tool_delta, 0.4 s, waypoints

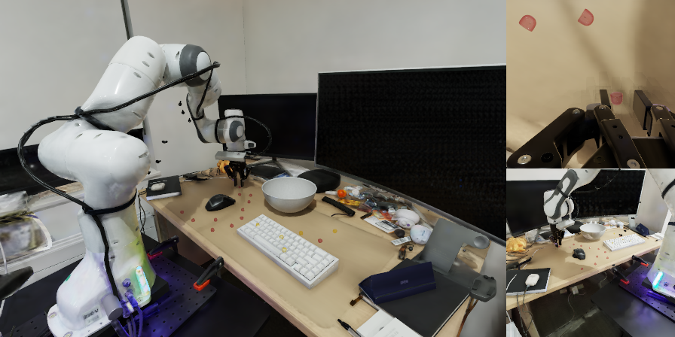R -85 480 1125, 0 100 -1, -94 0 35, 30. Camera 503, -1 34 94, 100 4 0

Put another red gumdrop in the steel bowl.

R498498510500500500501
